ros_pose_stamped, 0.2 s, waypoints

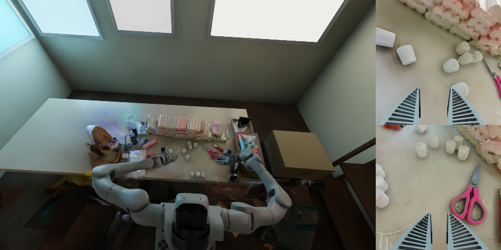R 516 -232 71, 23 55 -80, 92 -38 0, 28. L 522 133 79, 52 -32 -79, 13 -89 44, 53. Camera -114 29 1327, 63 1 -78, 6 -100 3
right_pose: {position: {x: 0.5162, y: -0.2320, z: 0.0711}, orientation: {x: -0.789, y: -0.528, z: -0.261, w: 0.173}}
right_gripper: {position: 0.0283}
left_pose: {position: {x: 0.5216, y: 0.1326, z: 0.0791}, orientation: {x: 0.938, y: 0.124, z: 0.251, w: 0.203}}
left_gripper: {position: 0.0531}

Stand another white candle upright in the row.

right_pose: {position: {x: 0.5161, y: -0.2319, z: 0.0709}, orientation: {x: -0.789, y: -0.528, z: -0.261, w: 0.173}}
right_gripper: {position: 0.0300}
left_pose: {position: {x: 0.5297, y: 0.1388, z: 0.0793}, orientation: {x: 0.941, y: 0.135, z: 0.239, w: 0.196}}
left_gripper: {position: 0.0536}
